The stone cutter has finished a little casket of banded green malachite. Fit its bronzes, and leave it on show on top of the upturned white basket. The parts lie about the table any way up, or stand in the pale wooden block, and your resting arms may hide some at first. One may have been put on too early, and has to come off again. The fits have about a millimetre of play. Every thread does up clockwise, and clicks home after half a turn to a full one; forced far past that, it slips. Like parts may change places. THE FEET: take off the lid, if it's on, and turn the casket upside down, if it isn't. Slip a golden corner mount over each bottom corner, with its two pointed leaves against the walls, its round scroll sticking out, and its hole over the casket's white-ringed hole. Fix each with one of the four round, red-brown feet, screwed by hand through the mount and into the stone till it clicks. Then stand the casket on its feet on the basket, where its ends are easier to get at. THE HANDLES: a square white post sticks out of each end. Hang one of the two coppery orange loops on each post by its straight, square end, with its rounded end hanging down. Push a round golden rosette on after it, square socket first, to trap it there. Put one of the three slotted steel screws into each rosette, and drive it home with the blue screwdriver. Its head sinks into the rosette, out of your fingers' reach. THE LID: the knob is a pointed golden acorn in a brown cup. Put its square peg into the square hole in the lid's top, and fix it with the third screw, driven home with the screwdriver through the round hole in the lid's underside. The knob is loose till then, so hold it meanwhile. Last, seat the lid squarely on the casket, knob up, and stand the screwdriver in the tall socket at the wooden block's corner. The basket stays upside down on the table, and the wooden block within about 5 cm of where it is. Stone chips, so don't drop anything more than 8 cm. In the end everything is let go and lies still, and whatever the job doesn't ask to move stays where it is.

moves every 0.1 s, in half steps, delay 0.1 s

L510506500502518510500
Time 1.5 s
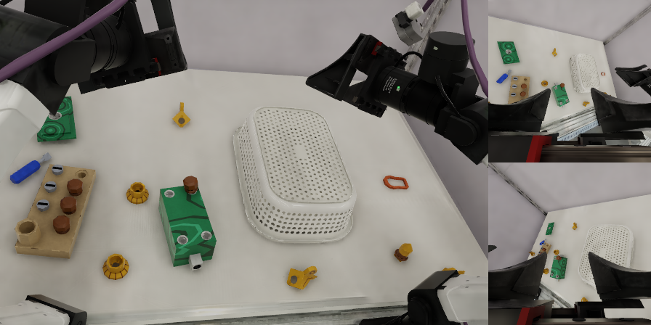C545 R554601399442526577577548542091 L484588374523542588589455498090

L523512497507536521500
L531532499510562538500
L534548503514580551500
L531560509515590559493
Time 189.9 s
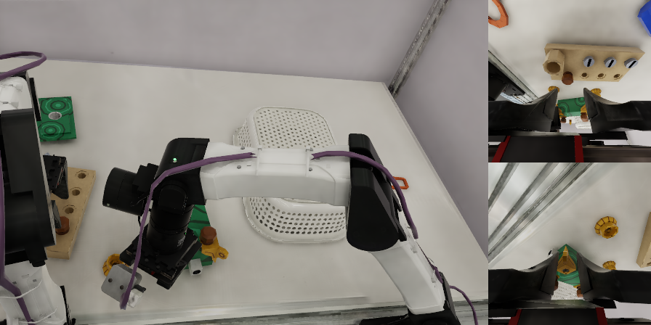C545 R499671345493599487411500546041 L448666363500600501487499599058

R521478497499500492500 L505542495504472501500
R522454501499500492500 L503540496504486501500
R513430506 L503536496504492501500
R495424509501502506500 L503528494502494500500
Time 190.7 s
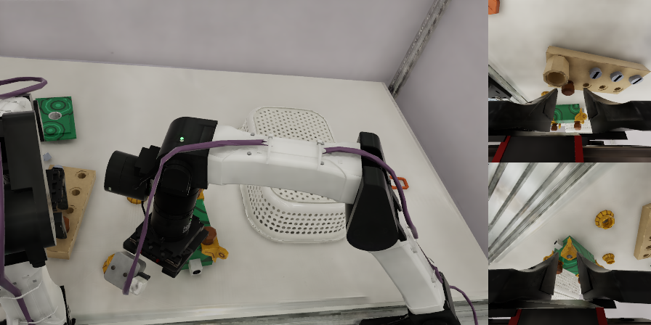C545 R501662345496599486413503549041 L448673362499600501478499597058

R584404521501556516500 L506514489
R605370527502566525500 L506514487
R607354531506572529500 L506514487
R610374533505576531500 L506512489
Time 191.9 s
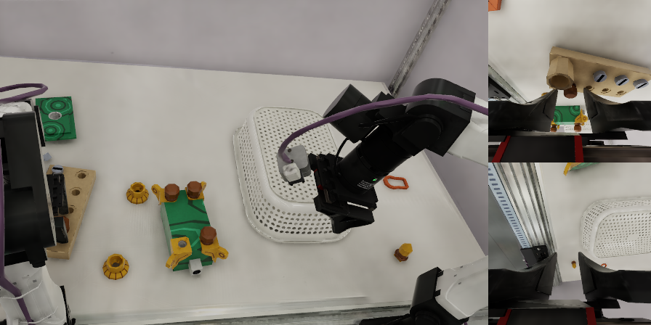C545 R566635355467594508503493600049 L448674360500600500475500597058

R634502537505564523500
R628522538507558521500
R621536543509550522500
R618562547514544516500
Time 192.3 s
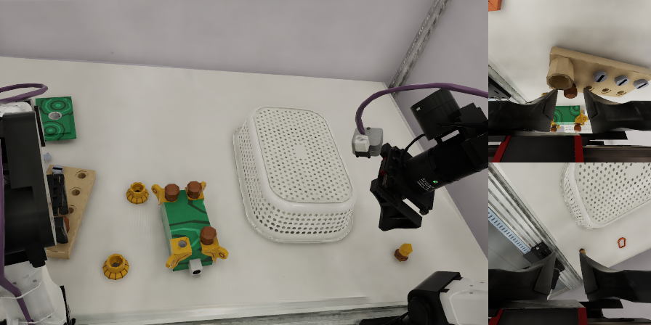C545 R590637360464590525546493589053 L448674360500600500475500597058

R617574555518542515500
R621586557519542511500
R626588560521544507500
R603584553518534503500
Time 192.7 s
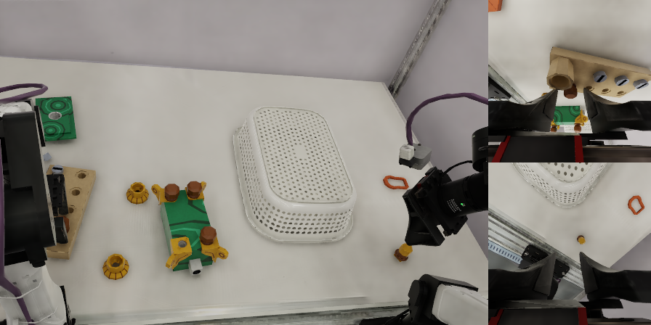C545 R609650363469588536573498568053 L448674360499600500475500597058

R580582543514524500500
R540562529510506500500
R519544519508502499500
R511518518509498497500
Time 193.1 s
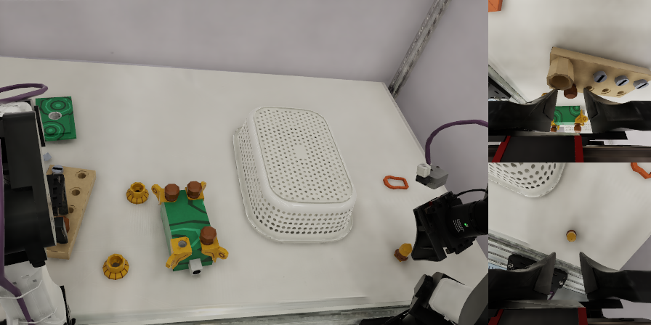C545 R619666364472588538584504554053 L448674360499600500475500597058

R507504519509496495500
R507496519511496496500
R507496517509496497500
R508496515509496497500
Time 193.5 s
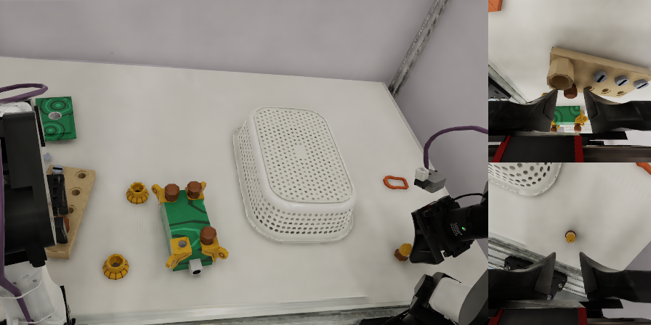C545 R619667364472588539584503554053 L448674360499600500475500597058

R506496515507496497500
R506496513507496497500
R504498511505498497500
R503498507
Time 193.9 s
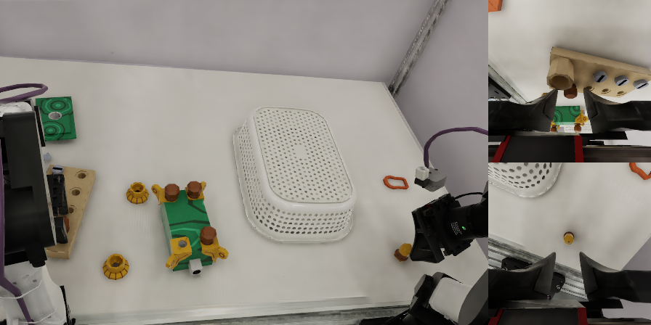C545 R620666366472587541584501555053 L448674360499600500475500597058

R501498504
hold
hold
hold
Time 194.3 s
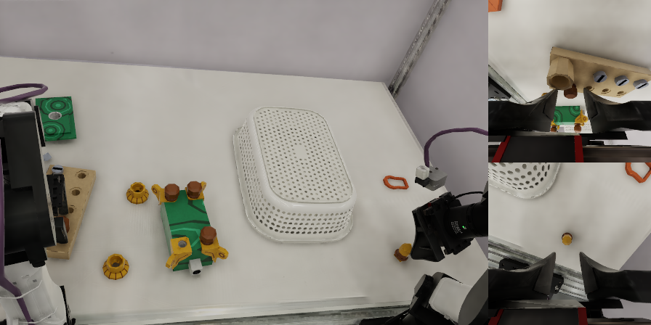C545 R620666366473587542583499555053 L448674360499600500475500597058

L500500500500500498460
L500500500500500498460
L502500500500500500460
L502498500500500500475
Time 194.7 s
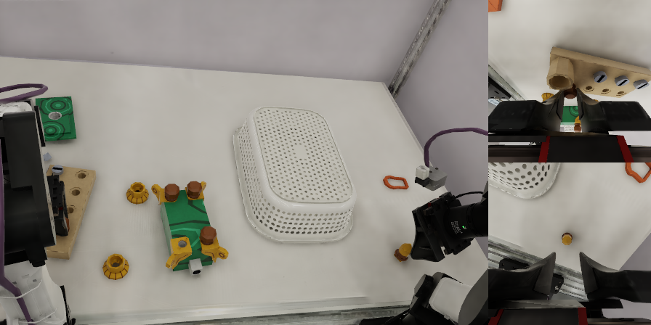C545 R620666366473587542583499555053 L448675360500600500475500597026

L502498500500500500475
L500498500502498500475
L503488492498500498490
L507478483494500497490
L515454482492502497490
L521428479492504497490
